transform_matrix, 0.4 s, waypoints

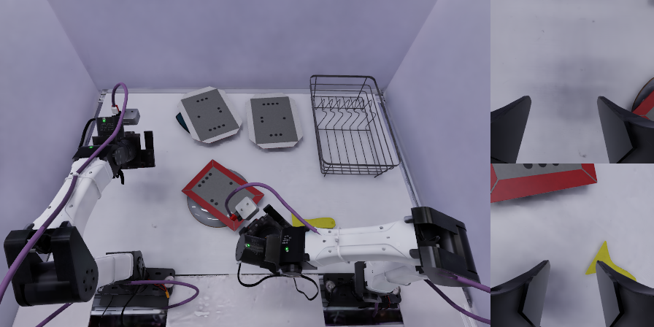R 137 -56 87, 73 15 -66, 56 -70 46, 50. L 318 339 132, 64 6 -77, 9 -100 0, 74. Camera -129 14 855, 52 1 -85, 3 -100 1
right matrix: 0.391 0.556 0.734 0.137 0.703 -0.695 0.152 -0.056 0.594 0.456 -0.662 0.087; gripper: 0.050
left matrix: 0.762 0.089 0.641 0.318 0.065 -0.996 0.060 0.339 0.644 -0.004 -0.765 0.132; gripper: 0.074

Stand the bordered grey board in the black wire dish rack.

right matrix: -0.051 0.490 0.870 0.135 0.917 -0.323 0.235 -0.003 0.396 0.810 -0.433 0.103
left matrix: 0.762 0.089 0.641 0.318 0.066 -0.996 0.060 0.339 0.644 -0.004 -0.765 0.132; gripper: 0.075
